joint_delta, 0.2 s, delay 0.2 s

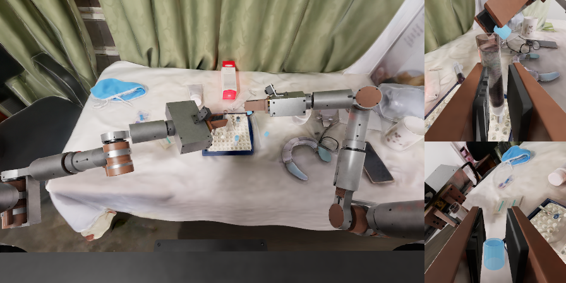R joints -78 92 112 -112 69 100 -21, 557 -114 205, 19 93 -31, 74 -35 -58, 15. L joints -109 -74 158 -118 8 37 -32, 519 -30 183, 36 -90 -25, -93 -38 0, 12. Torso joints 387. Base. Head 0 58. Camera 154 1 646, 53 -1 -85, 0 -100 1

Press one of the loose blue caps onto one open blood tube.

R420559436579702351022485 L515486482496480511537488 B500500500
